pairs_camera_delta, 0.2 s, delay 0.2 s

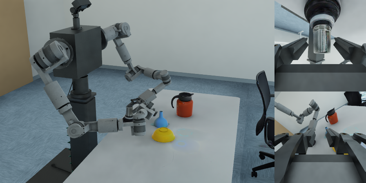R 78 99 1906, 21 -7 98, 82 55 -14, 30. L -50 128 2227, -78 57 -26, 51 34 -79, 69. Camera 976, 0 -94 -34

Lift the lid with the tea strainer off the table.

R: grip=+1 | L: position x=-17 y=+12 z=-7 rotation rx=-0.2 ry=-0.4 rz=-0.3 grip=-40
